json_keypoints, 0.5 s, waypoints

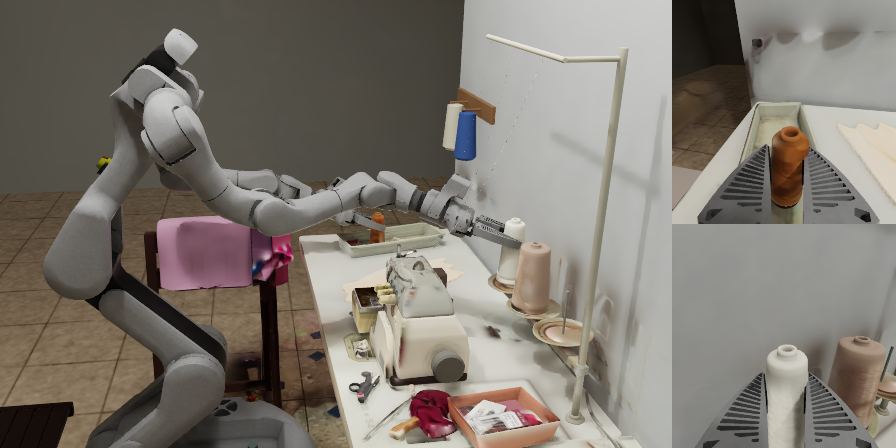R 809 -131 261, 87 -40 -28, -41 -91 0, 52. L 572 475 85, 88 18 -44, 21 -98 0, 43. Camera 213 -1733 904, 9 93 -34, 99 -10 0
{"right": {"points": [704.0, -83.3, 294.4, 823.8, -98.3, 261.1, 794.2, -163.6, 261.3]}, "left": {"points": [466.7, 452.6, 137.7, 578.6, 443.7, 84.8, 565.6, 505.7, 84.7]}}

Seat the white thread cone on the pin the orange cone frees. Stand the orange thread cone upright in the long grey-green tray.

{"right": {"points": [703.3, -86.4, 282.7, 822.0, -103.9, 249.0, 793.9, -165.2, 249.4]}, "left": {"points": [467.7, 452.2, 134.7, 579.3, 445.6, 82.3, 567.2, 503.0, 82.0]}}
